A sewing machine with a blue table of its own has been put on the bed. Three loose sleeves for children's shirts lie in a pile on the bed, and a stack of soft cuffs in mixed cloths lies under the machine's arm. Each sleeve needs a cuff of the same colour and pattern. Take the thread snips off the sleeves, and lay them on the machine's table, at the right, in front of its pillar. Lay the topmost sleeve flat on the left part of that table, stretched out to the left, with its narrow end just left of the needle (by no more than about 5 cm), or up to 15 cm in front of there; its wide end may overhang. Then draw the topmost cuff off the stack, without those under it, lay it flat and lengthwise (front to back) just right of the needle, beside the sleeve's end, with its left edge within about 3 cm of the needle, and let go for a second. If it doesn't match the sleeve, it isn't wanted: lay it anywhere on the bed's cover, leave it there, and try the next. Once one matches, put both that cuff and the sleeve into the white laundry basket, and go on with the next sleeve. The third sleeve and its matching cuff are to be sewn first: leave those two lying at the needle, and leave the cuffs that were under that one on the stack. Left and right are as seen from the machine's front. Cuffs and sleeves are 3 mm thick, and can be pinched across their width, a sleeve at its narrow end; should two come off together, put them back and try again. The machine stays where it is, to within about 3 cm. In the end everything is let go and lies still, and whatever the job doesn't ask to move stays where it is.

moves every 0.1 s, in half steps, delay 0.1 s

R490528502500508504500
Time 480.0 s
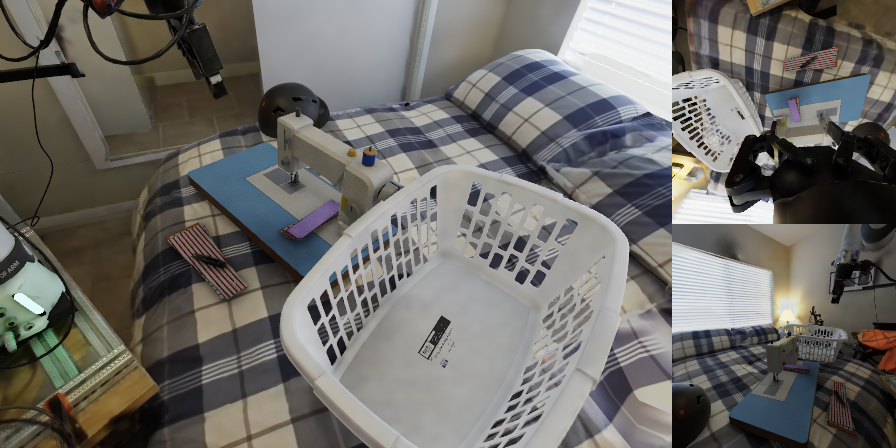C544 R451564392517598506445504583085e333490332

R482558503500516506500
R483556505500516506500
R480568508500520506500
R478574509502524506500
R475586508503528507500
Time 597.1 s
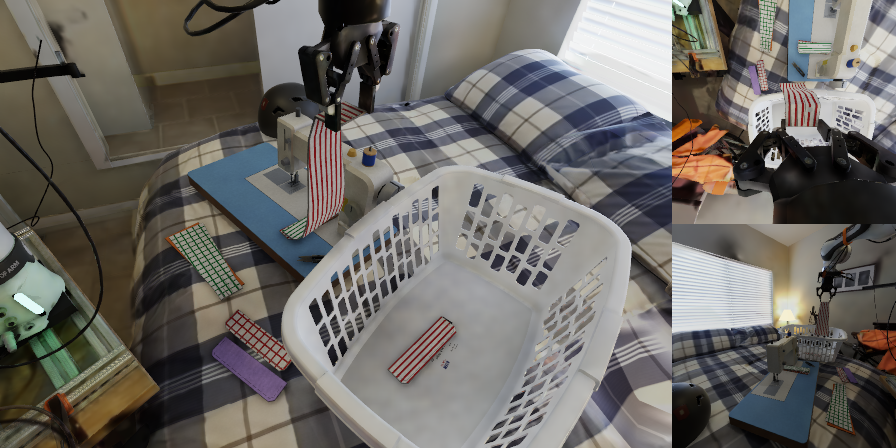C544 R506556357501600502569498572057e385495357

R593478441495504498490
R581486448495502498490
R584502445495504498490
R585516444495506498490
R591524438495508498490
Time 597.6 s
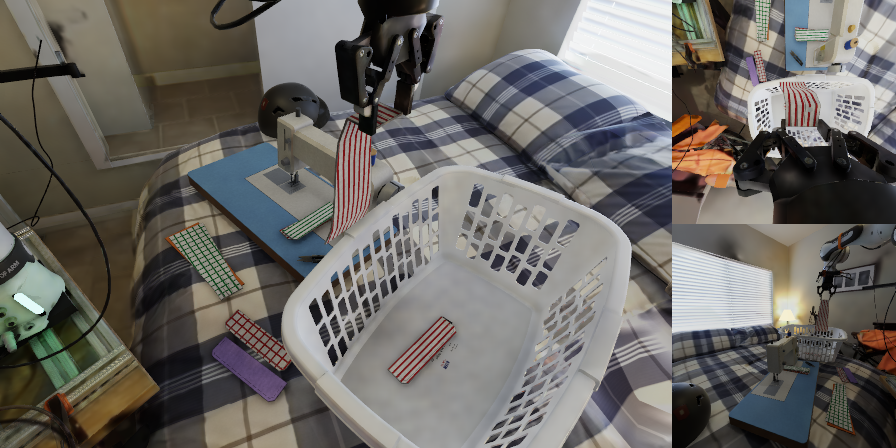C544 R516552347503600502572496570057e396502356

R578524447493506499490
R573542451494508500490
R569558457494510500490
R568572455496512500490
R559564464496510500490
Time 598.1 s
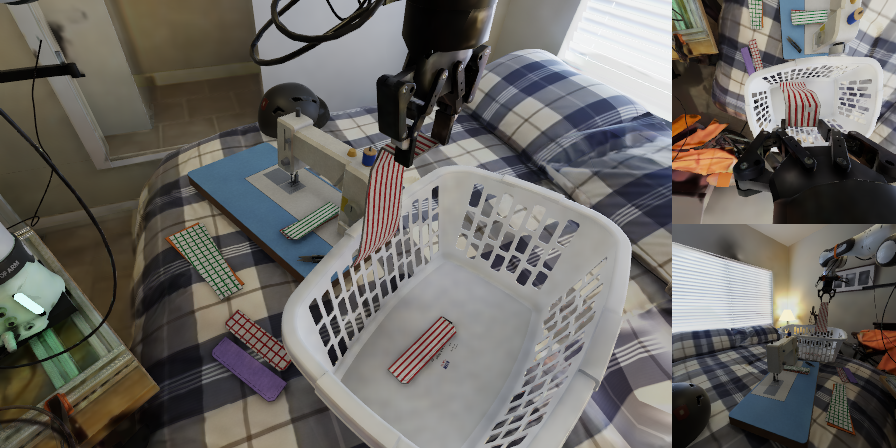C544 R526557338504600502576496565057e407511353

R555572470495512498490
R552580475495516498490
R550590475497518497490
R544578480497514497490
R539584480497514497490
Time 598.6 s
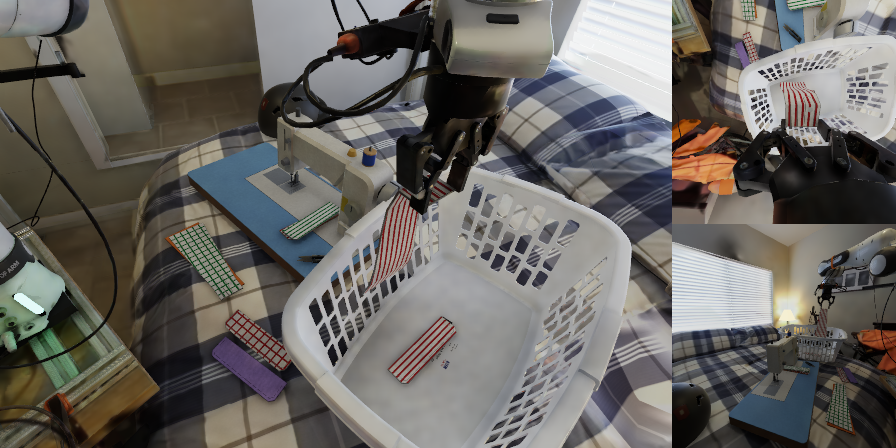C544 R531570332502600501580497560057e412517352

R534592482497516497490
R532602483497518499490
R527586487497514499490
R526590490497514499490
R526594490499514498490
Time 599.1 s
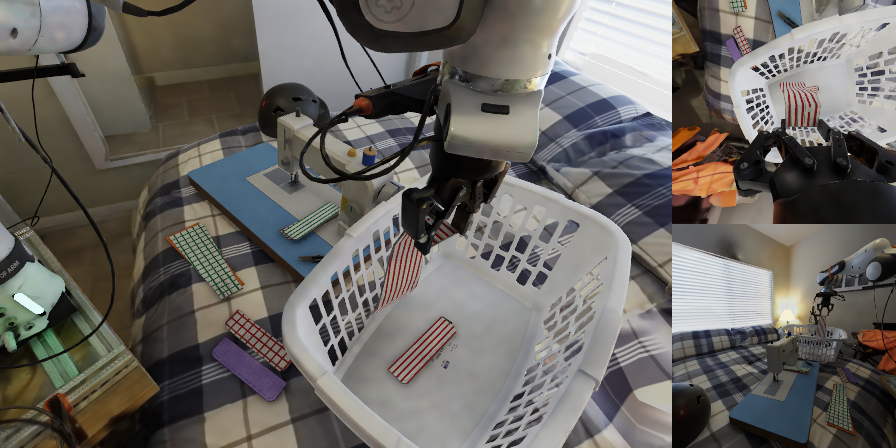C544 R534584329502600501585498553057e416521352

R523602488499516498490
R522588491499512498490
R520592492497512499490
R521596494497514499490
R521604494497514499490
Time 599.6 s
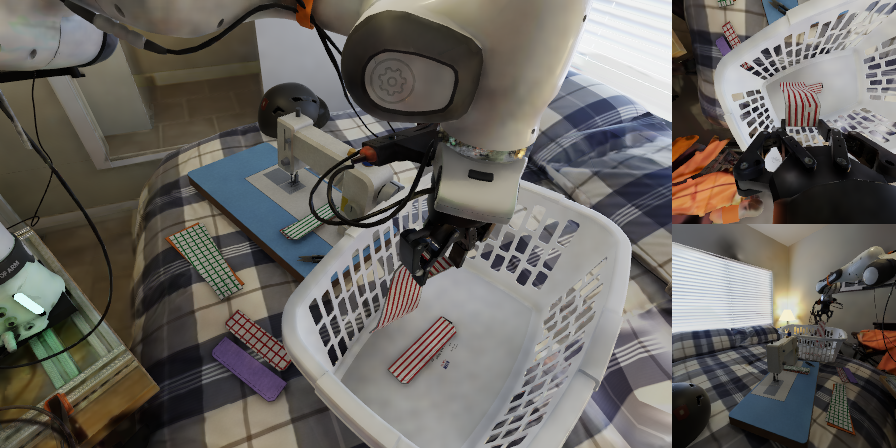C544 R536599327501600501588499547057e418525352

R520590496497512497490
R518594497499510496490
R516598498499512498490
R514606499499512498490
R515590500497510499490
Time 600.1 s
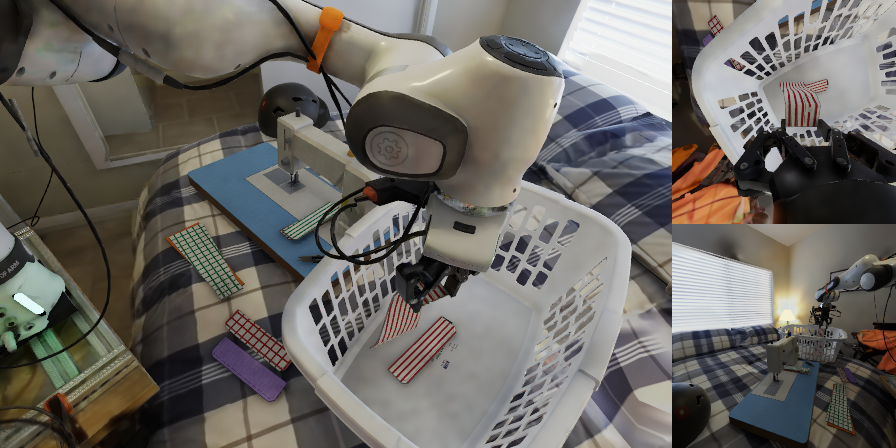C544 R537614326501600501591499541057e421530352

R517594500497510499490
R517596500499510498490
R517606500499510498490
R516592498499508498490
R516596496499508498490
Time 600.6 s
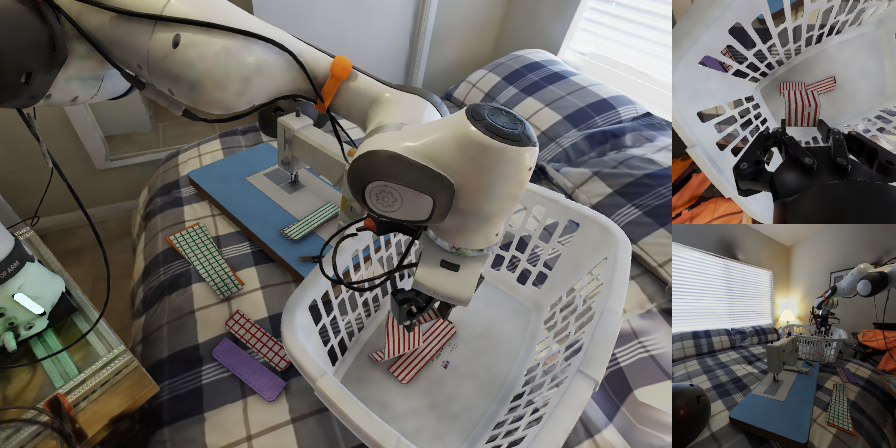C544 R537629326499600501593500536057e423536353

R516598498499508498490
R517606500499510498490
R519590499499508496490
R519596499499506496490
R522598500499506496490
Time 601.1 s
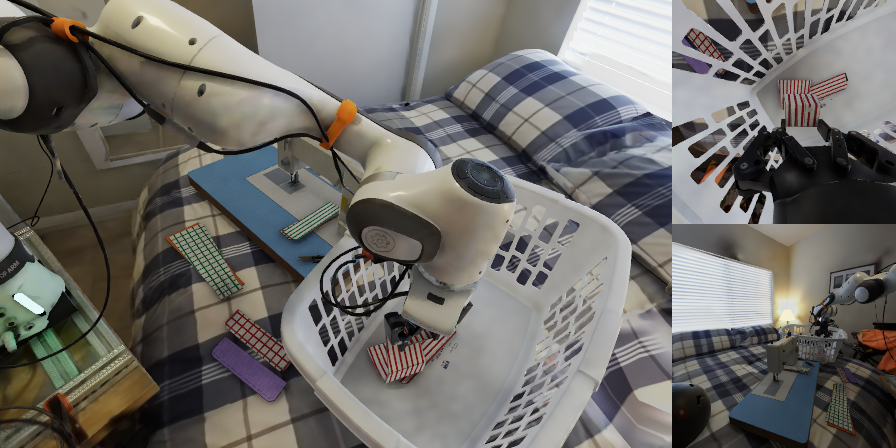C544 R537644325498600501595501532057e426543352

R522604500499506496490
R522592500499506496490
R522588500
R522578500
R522570500
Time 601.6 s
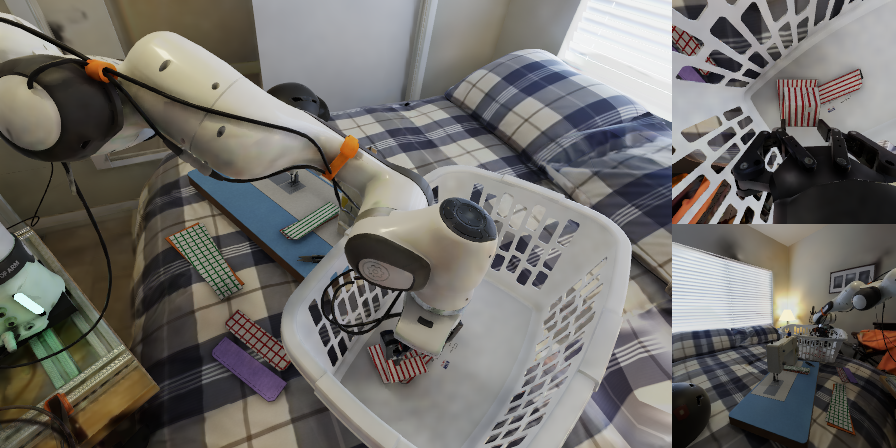C544 R537658325498600500596502530057e428550352

R522564500
R520558501
R520550501
R518540501
R518538501
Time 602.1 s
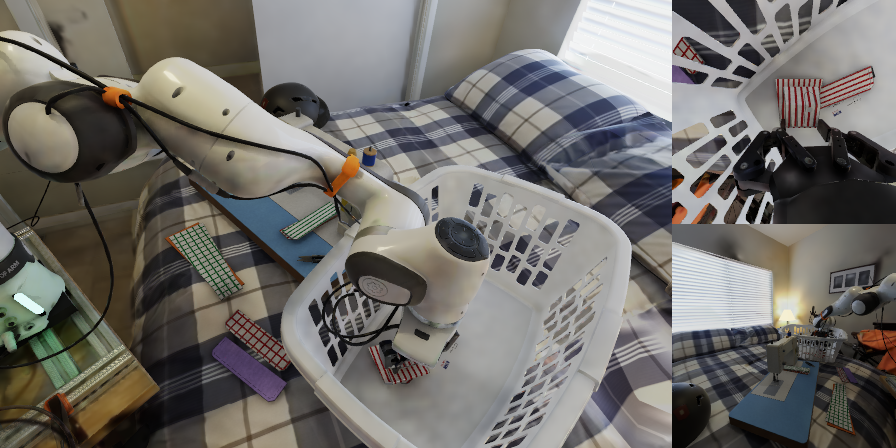C544 R537665325498600500596502529057e429556351

R516538502
R516540502
R516542502
R516540502
R516534502
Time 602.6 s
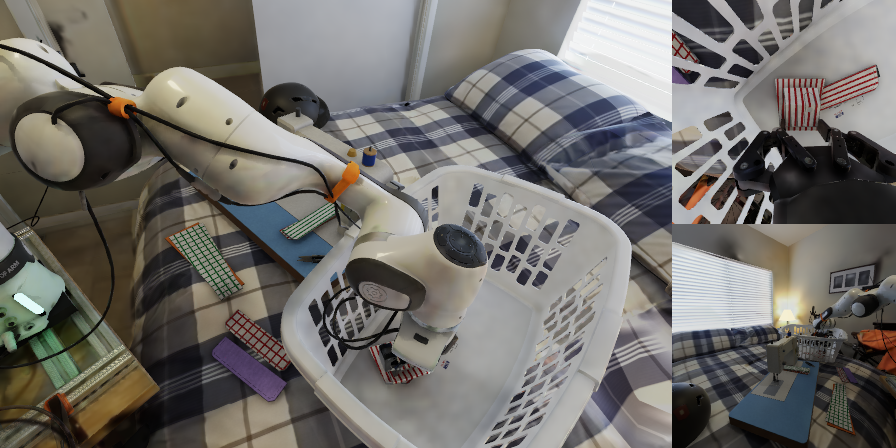C544 R537668325498600500596502529057e430558351

R516528502
R514524503501502497528
R514524503501502497528
R512522502499502498527
R508516499499502498517
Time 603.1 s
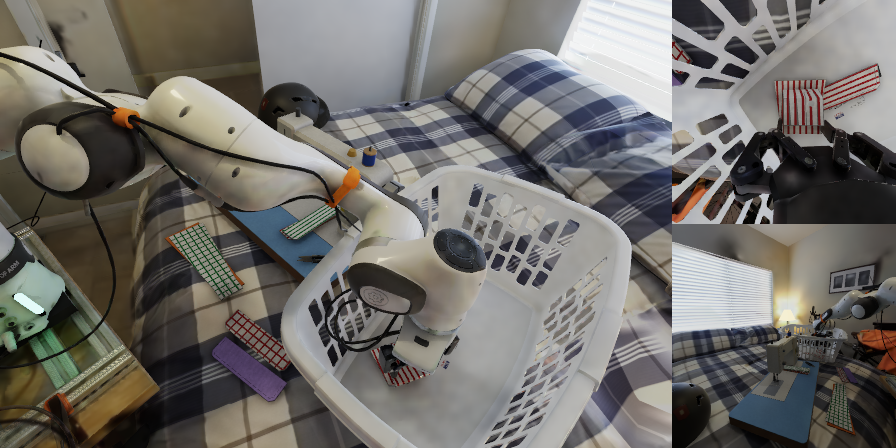C544 R538670325499600501596501529067e430561350

R504508500499500498508
hold
R500496500
R498494501
R497496499
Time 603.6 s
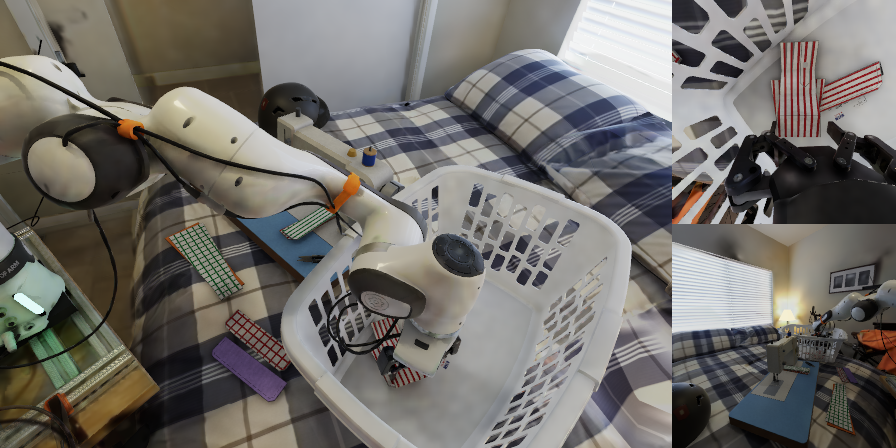C544 R540673326500600500596500528085e430564349

R496498500
R496498500
R496498500
R496498500
R496498500
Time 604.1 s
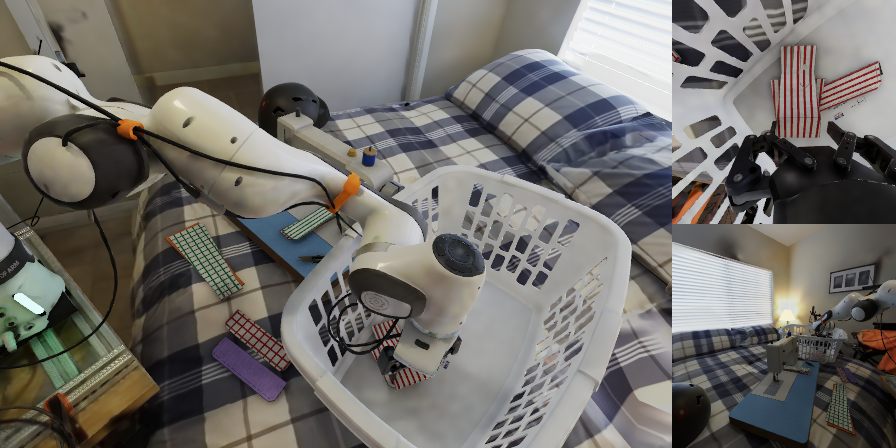C544 R540673325500600500596500528085e430564349

R496498500
R496498500
R496498500
R496498500
R496498500
R496498500
R496498500
R496496501
R496496501
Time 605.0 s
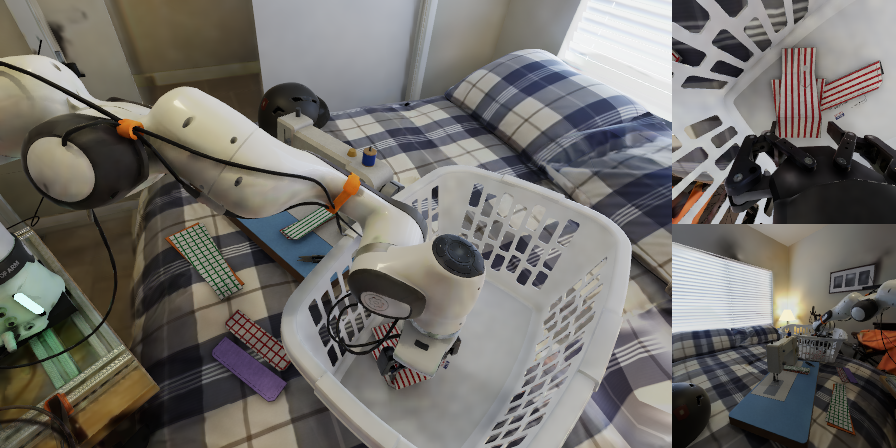C544 R540673325500600500596500528085e430563349

hold
hold
hold
hold
hold
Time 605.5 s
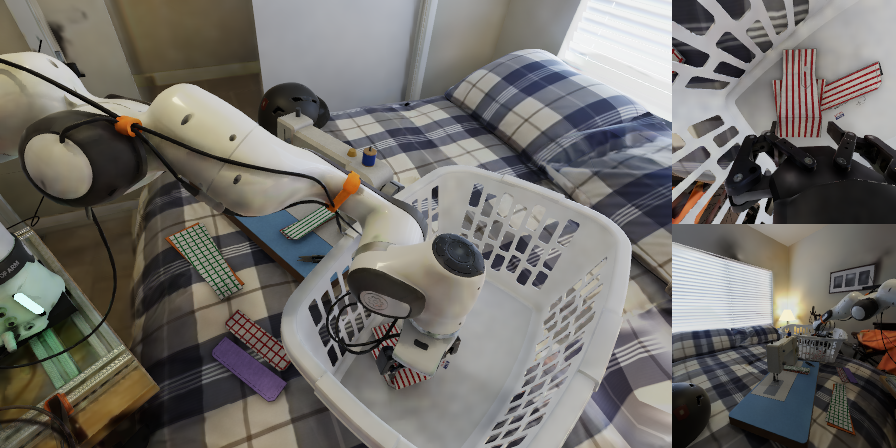C544 R539672325500600501596500528085e430562349

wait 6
R499468498
R496436500
R485394506498494501500
R470360512497488503500
R447346523498482505500
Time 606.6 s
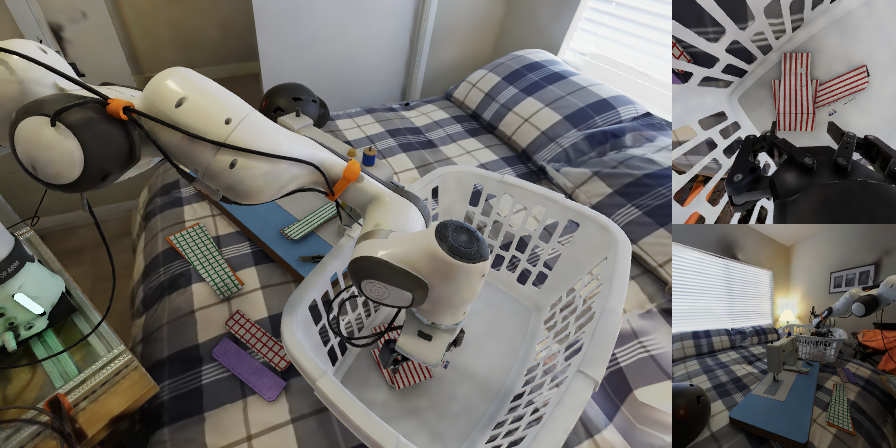C544 R540664326501600500595499530085e429556351

R429342533499480507500
R410350538499476509500
R399358543499472509500
R389366545499470507500
R383372547499470507500
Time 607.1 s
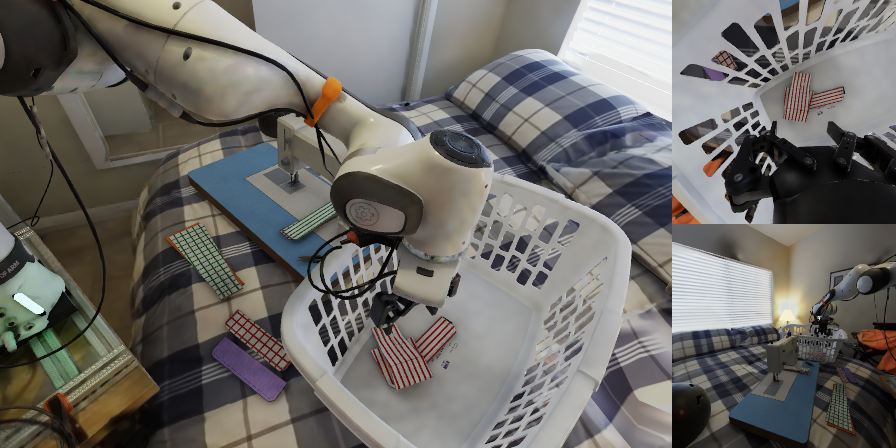C544 R531636332500600498590501544085e420531357

R376380552500468506500
R372386556501468504500
R380406550501472502500
R388424543502478499500
R401440538503482497500
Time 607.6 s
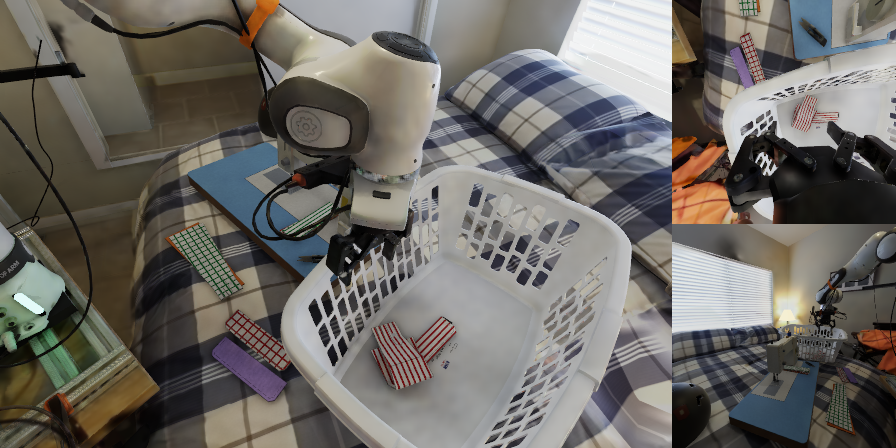C544 R512616343496600498579504561085e403508361

R431458521502488495500
R435472520501490493500
R435480522501492493500
R429486528501492491500
R446486522501496491500
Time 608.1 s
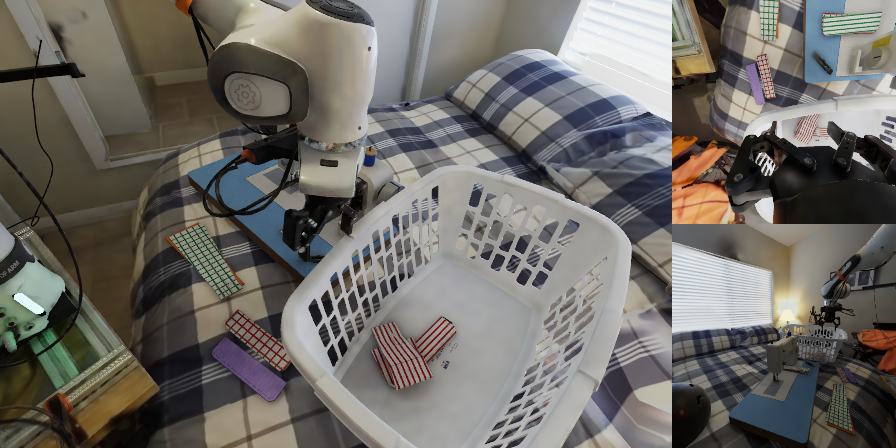C544 R495611351496600499573503569085e388497358

R446496522503500490500
R445506520502504488500
R442518521500504489500
R455514516500506489500
R460520518500506489494
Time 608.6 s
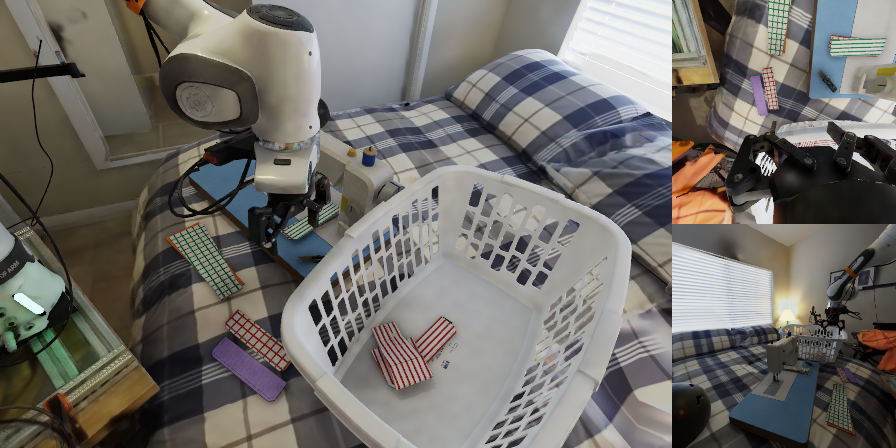C544 R481615357498600501570501572085e378492356

R462526517498508490494
R458536519498510490500
R471526514499510492500
R473530513499510492500
R477534512498510490500
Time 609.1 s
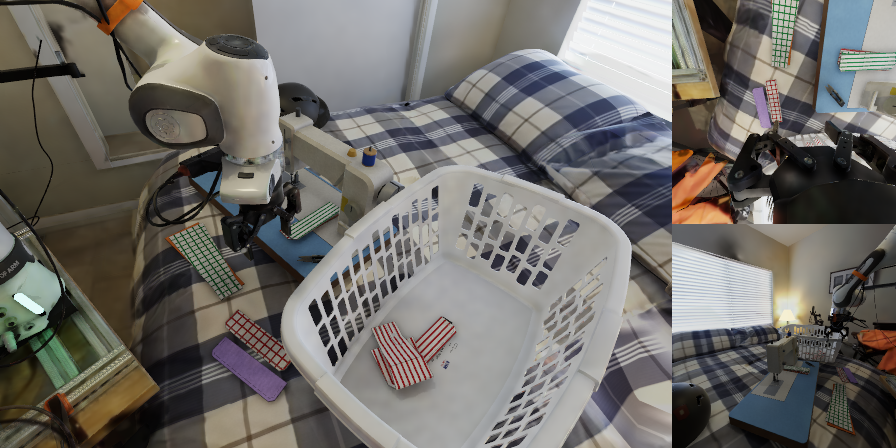C544 R469624362499600501570500572078e373490354

R473544513496512491500
R483534511497512493500
R483538511497512493500
R487542512497512493500
R483554511495512493500
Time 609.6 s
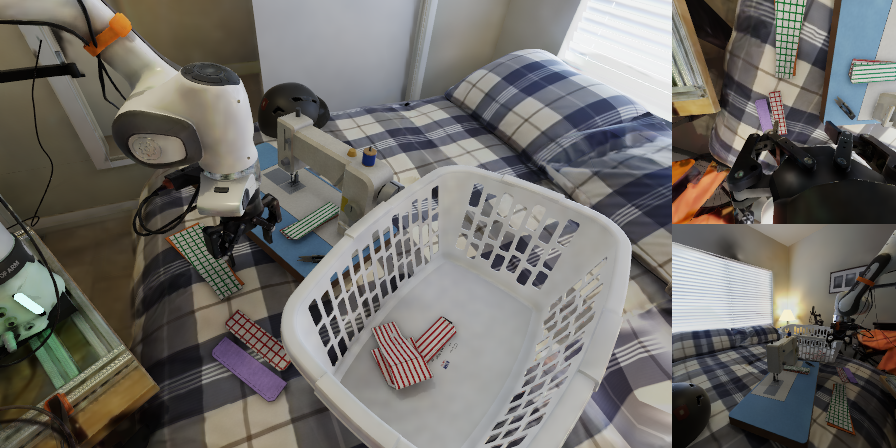C544 R459634365500600500571500570078e373490355

R494546507495510493500
R497554508495510493500
R499560507495512493500
R496570510495514493500
R504560509495514493500
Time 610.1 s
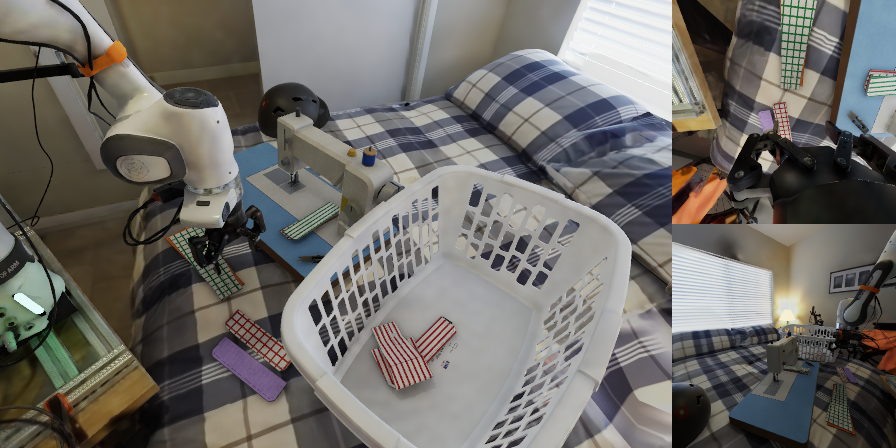C544 R450645368501600498572501569078e376492358

R504566509496514495500
R504570511496514495500
R503580512496514495500
R510568509496512495500
R513570506496512495500
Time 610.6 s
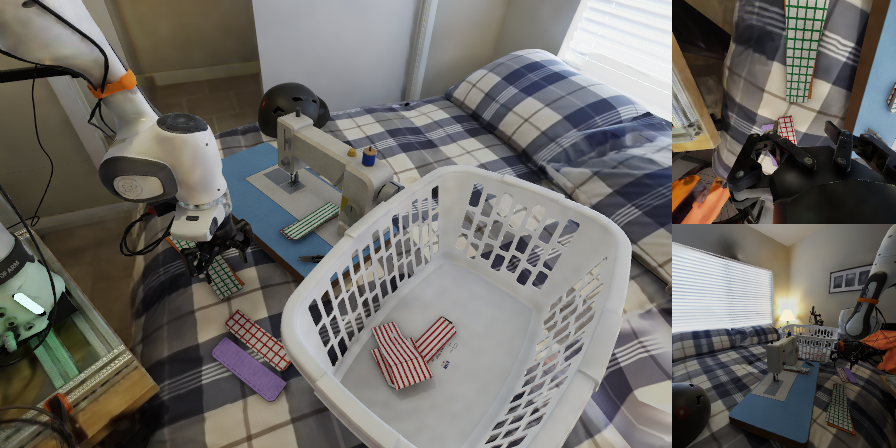C544 R442657371501600495574502568078e383496365

R519568503498512494500
R522564502498512494500
R523560499498512494500
R528552500498512494500
R534540499500512496500
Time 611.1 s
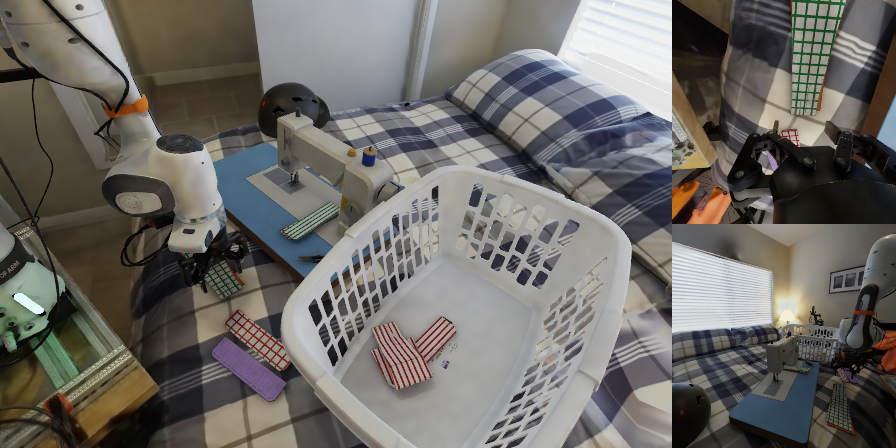C544 R437667372502600493574503567078e391502372

R539534501500512496500
R543530500500512496500
R546530501500512496500
R544530502502512495500
R542532503502512495500
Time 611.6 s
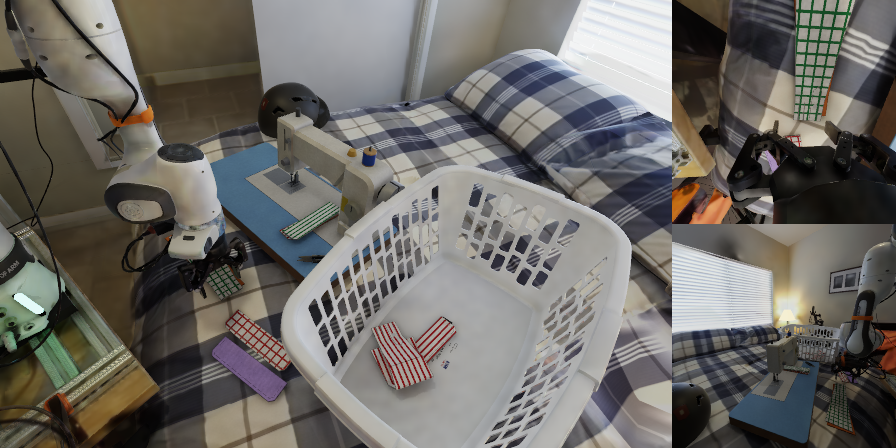C544 R436672372501600493574504567078e395505374

R541534501502512495500
R543528500500512496500
R543522500500512496500
R544516502500512496500
R544514502502512495500
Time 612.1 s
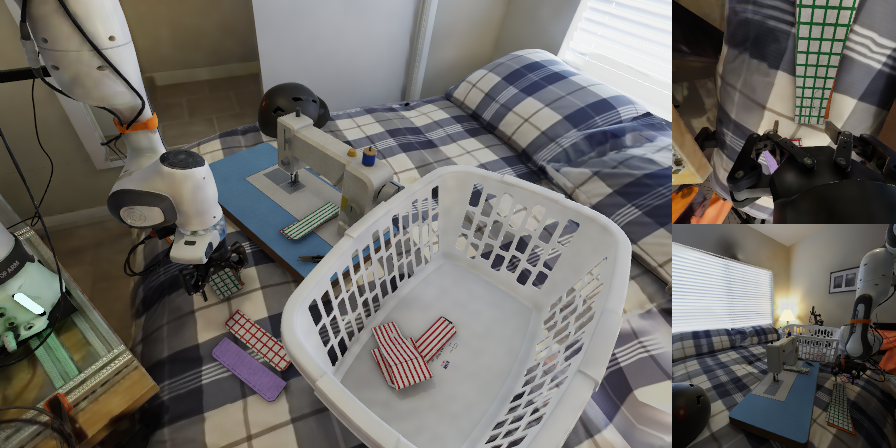C544 R436675372501600493575504566078e398508374

R542512503502510495500
R542512503502510495500
R537512500500508496500
R526510500499506498500
R513506501
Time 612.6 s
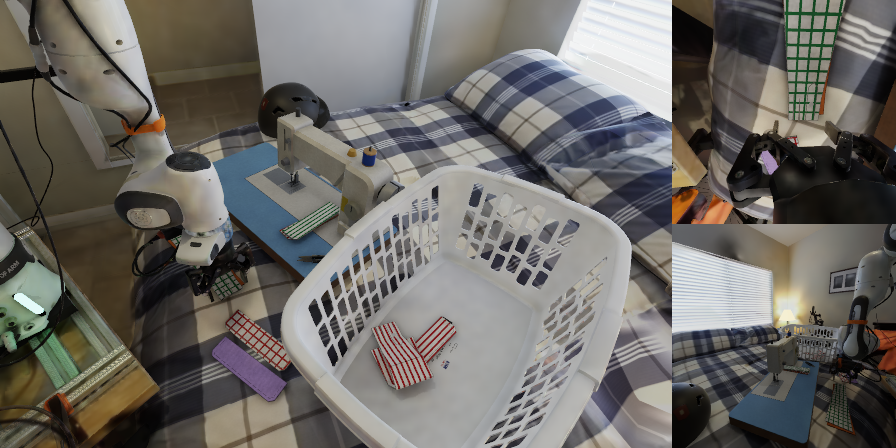C544 R440676372503600493577502564078e400509374

R504502500
hold
R496496500
R496494500
R496494500
R496494500
R496494500
R496494500
R496494500
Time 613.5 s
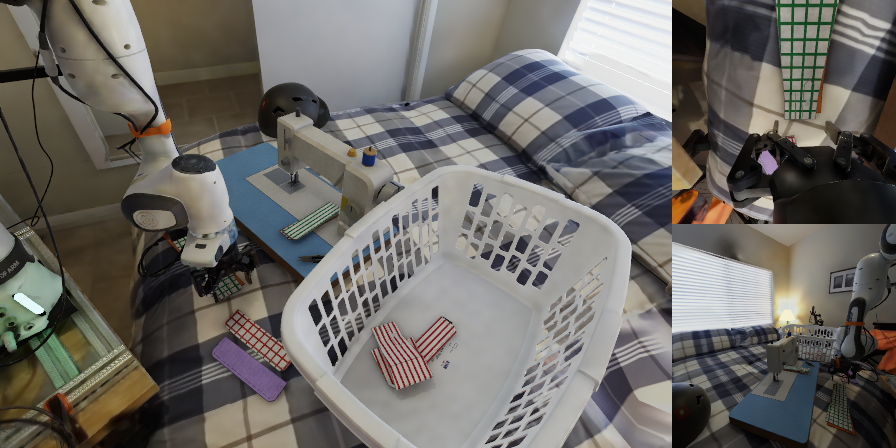C544 R442677372503600493578502563078e401511375

R496494500
R496496500
R497496499
R497496499
R498496501
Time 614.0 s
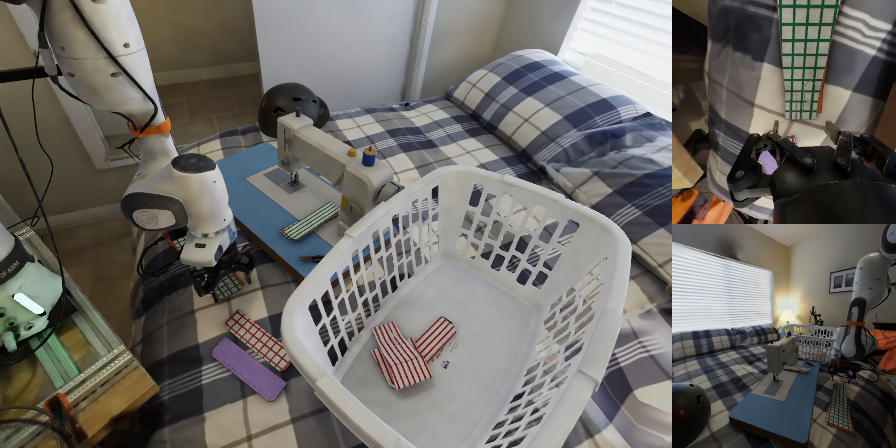C544 R441677372503600493578503563078e401510375

hold
hold
hold
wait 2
R502508499502500499495
R502514499502500499495
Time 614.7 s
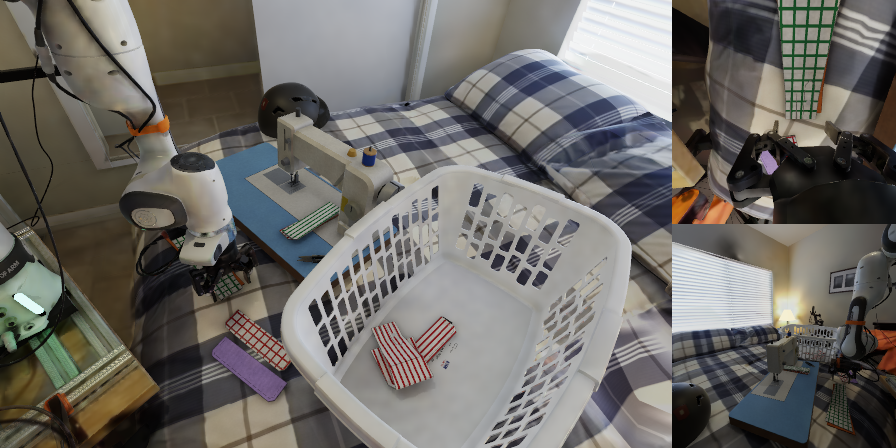C544 R441676372503600493578502563078e400510375

R502518499503498501500
R502524499
R502530499
R504528499
R506526500
